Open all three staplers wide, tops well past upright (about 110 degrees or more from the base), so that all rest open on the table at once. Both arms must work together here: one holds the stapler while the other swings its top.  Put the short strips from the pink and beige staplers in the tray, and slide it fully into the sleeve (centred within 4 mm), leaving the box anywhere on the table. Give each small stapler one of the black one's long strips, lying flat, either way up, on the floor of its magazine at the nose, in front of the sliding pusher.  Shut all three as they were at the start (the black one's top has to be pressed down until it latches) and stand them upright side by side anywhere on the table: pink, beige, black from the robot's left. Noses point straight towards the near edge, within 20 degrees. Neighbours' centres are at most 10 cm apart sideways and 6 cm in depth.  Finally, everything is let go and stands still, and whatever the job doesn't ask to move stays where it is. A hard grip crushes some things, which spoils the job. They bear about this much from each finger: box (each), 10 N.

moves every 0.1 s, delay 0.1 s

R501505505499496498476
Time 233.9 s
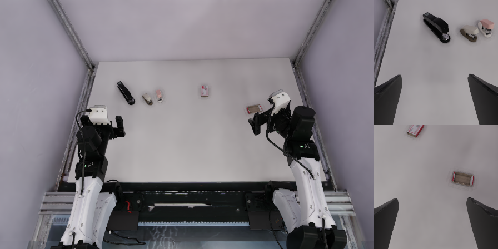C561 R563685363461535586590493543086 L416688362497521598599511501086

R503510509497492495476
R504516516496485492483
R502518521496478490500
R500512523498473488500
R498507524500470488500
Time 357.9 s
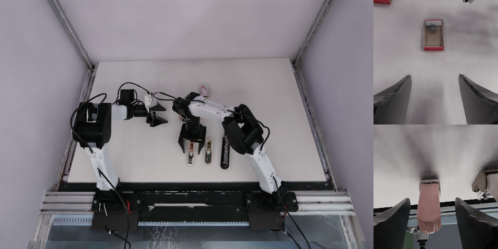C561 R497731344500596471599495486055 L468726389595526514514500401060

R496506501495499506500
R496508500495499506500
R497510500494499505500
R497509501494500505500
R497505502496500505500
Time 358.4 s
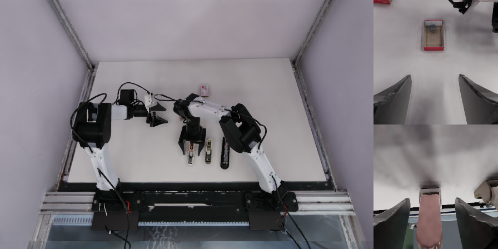C561 R497735343500594466599495486055 L468726389595526514514500401060

R496501502497500506500
R496498503498500506500
R496497503499500506500
R497497503499500505500
R497498503499500505500
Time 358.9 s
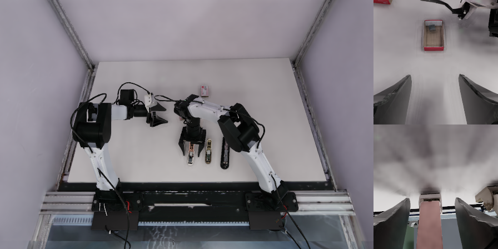C561 R497736343498593464599496486055 L468726389595526514514500401060

R498498502499500504500
R498498501499500503500
R499498500
R499498499
hold
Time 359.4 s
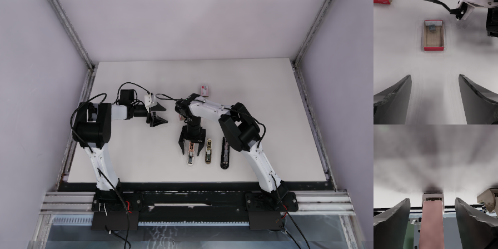C561 R496735344495593463599500486055 L468726389595526514514500401060

hold
hold
R500499500501500500460
R500499500501500500460
R500499500500500500460
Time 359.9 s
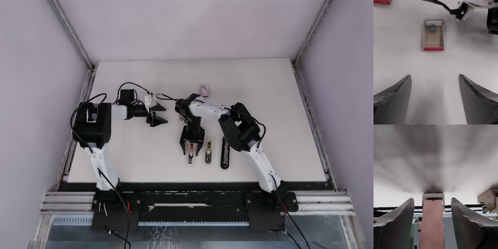C561 R496735344495593463599500486026 L468726389595526514514500401060

R501499500500500500475
R501499500500500500475
R500499500500500500475
R501491499
R501483499
R501468499501499500490
R501453500
R500436502504499500490
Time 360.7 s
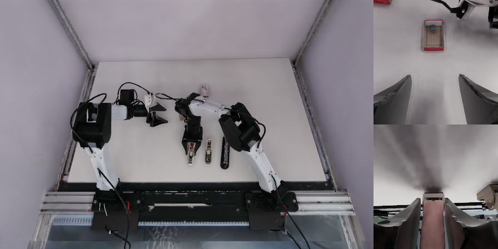C561 R496733344495593462599500486026 L468726389595526514514500401060

R501425503506498500490
R502430509512498499490
R505440515517497497490
R506461520522497495490
R505476525525497495490
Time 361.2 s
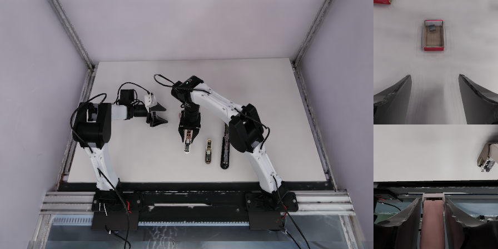C561 R493710351491597478599506488026 L468726389595526514514500401060

R502487528527497495490
R498490534530497497490
R494491539532497499490
R493491542533497500490
R493492543533497501490
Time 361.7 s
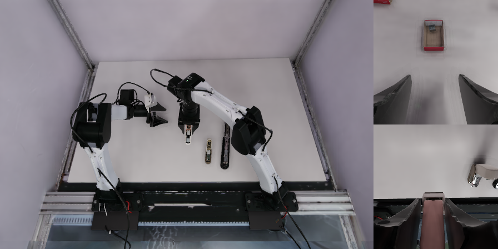C561 R494708359496600501600504493026 L468726389595526514514500401060

R492492544534496501490
R491491545535496501490
R489488547536496501490
R487486548537496502490
R487484550537496502490
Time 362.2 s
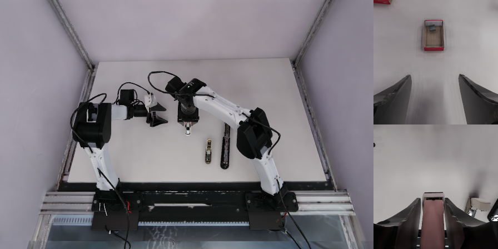C561 R493710371496594534600504500026 L468726389595526514514500401060

R487483550538497503490
R486480551538497503490
R486478551539498504490
R484474552539497504490
R485474553540498505490
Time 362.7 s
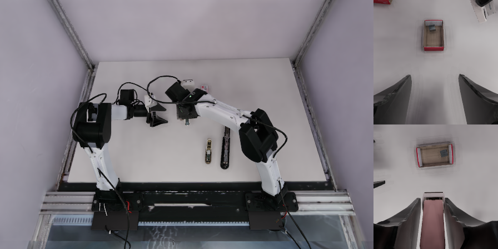C561 R491713383494579561600501508026 L468726389595526514514500401060

R486472553540499505490
R488470543533500506490
R489471538530501506490
R489473535528501507490
R492479532526502506490
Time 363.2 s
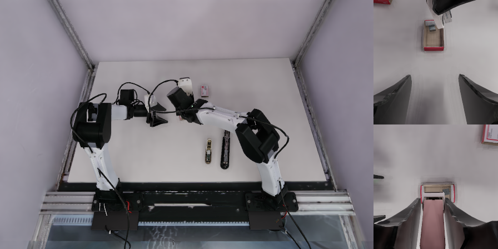C561 R488714394489560579599499515026 L468726389595526514514500401060

R494483527522502505490
R495485523518503505490
R496490519515504504490
R498497515512504503490
R500503513510504502490
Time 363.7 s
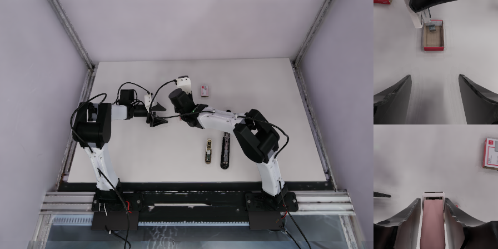C561 R486711399485547587599500517026 L468726389595526514514500401060

R501507512508504502490
R501507511507504502490
R501503510507504502490
R501500509507504502490
R501498508506504502490
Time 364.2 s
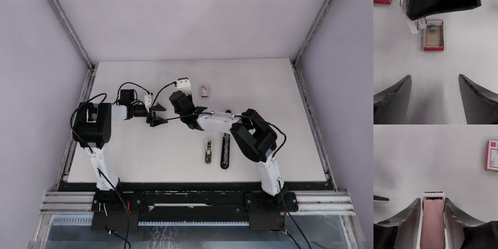C561 R486714400485545588598500517026 L468726389595526514514500401060

R501498508506504502490
R502498508506505502490
R502498508506505502490
R501499507505504501490
R501498505504503501490
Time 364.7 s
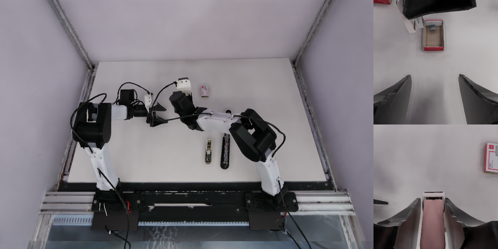C561 R487714401487543589599500515026 L468726389595526514514500401060

R500497504503501501490
R499496502
R499497501
R499498499
hold
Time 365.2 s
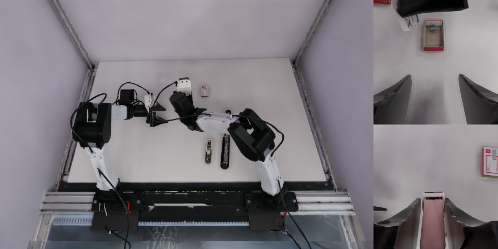C561 R487714402488540591599500513026 L468726389595526514514500401060

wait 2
R498502496503499501490
R497504493506499502490
R498504492510500502490
R496499493513500503490
R492494494516500505490
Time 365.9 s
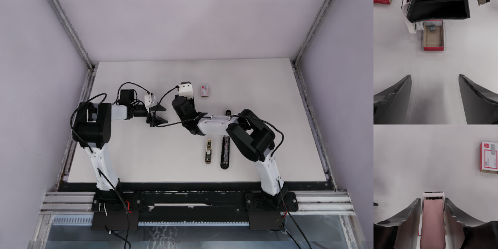C561 R489718400488537592599498513026 L468726389595526514514500401060

R492493496516499505490
R493496496516500505490
R495497496516500505490
R495497496515500505490
R494496496514500504490
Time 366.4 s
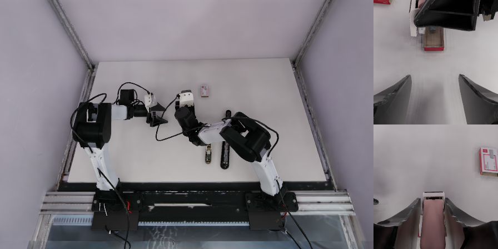C561 R488719398487522597599499514026 L468726389595526514514500401060

R493494497512500504490
R493493497511499504490
R494495496509499504490
R495498496508499503490
R495500496508499503490
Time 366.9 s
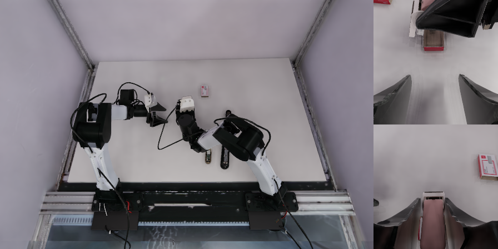C561 R488720397487508599599500513026 L468726389595526514514500401060

R494501495507498502490
R494501495506498502490
R494499496504498501490
R493497497503498502490
R494498497
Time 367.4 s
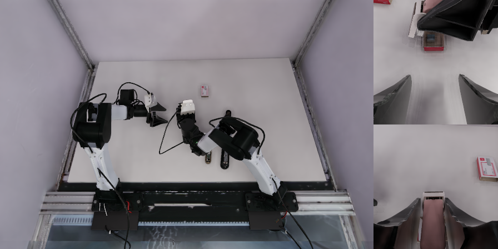C561 R488720397488503599599500512026 L468726389595526514514500401060

R494500496
R494501496
R494502497
R496503498
R497502499
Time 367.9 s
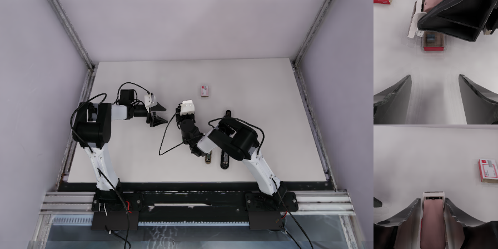C561 R487720396487501599599501513026 L468726389595526514514500401060

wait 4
R499490500
R499482500
R501478494493500500490
R502474488486501500490
R503475482480502501490
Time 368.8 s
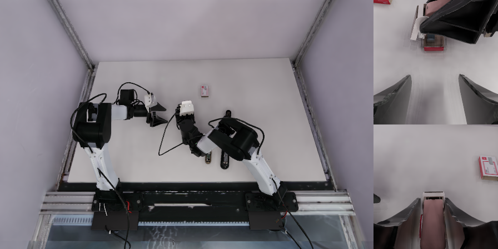C561 R488720395487507599599498514026 L468726389595526514514500401060

R504482478475503502490
R506498475471503501490
R508509474469504499490
R510510473468504499490
R511506472468504499490
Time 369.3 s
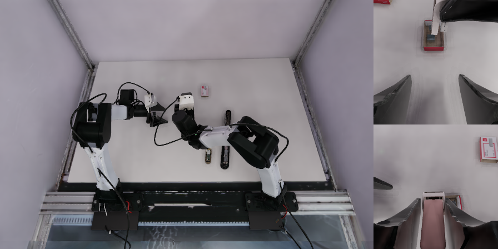C561 R488716388488535593599503511026 L468726389595526514514500401060

R511501471468504500490
R512498470469505501490
R514497469469505501490
R516496468468506500490
R517495468468506500490
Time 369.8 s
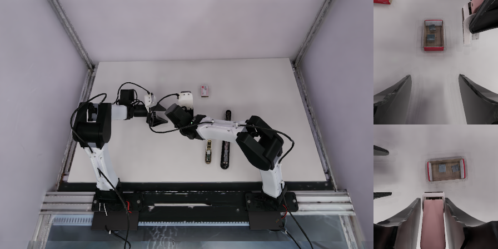C561 R487719378490565575599506508026 L468726389595526514514500401060

R518494469469507500490
R519498468468506499490
R520503466467506497490
R519506465466505496490
R519508464466506496490
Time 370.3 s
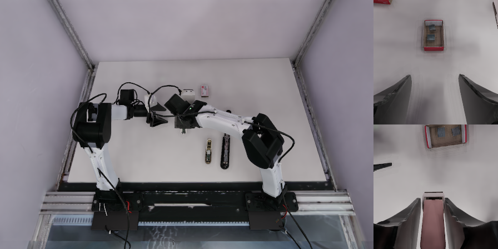C561 R488716371490584554599510503026 L468726389595526514514500401060

R520508462465505496490
R519505462465506496490
R518503463466505496490
R517502463466505496490
R518504460465505496490
